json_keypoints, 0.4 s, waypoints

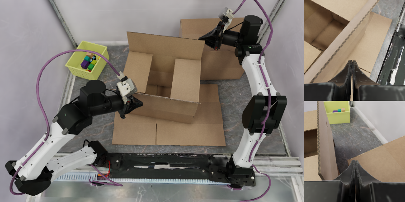R 498 -109 330, 31 95 -8, 95 -31 -2, 0. L 165 108 317, 48 -80 -35, -86 -52 1, 0. Camera -166 -6 977, 46 10 -88, 13 -99 -4
{"right": {"points": [460.9, -223.0, 339.5, 488.7, -106.2, 330.5, 507.7, -112.5, 330.2]}, "left": {"points": [107.1, 204.3, 359.6, 156.3, 102.9, 317.3, 173.4, 113.2, 317.1]}}

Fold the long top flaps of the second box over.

{"right": {"points": [435.5, -219.4, 359.7, 463.9, -102.7, 350.7, 483.2, -109.2, 350.4]}, "left": {"points": [130.6, 201.3, 379.4, 178.2, 97.8, 340.4, 195.6, 107.6, 340.8]}}
